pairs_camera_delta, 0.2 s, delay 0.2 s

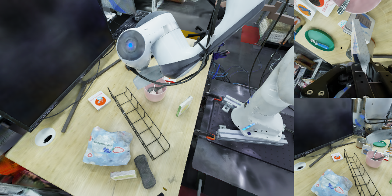R -22 -163 679, 5 -12 99, -88 46 10, 14. Camera 684, 0 -58 -82

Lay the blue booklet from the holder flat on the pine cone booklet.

position x=+37 y=-40 z=+9 rotation rx=-2.9 ry=+13.9 rz=+15.5 grip=-14
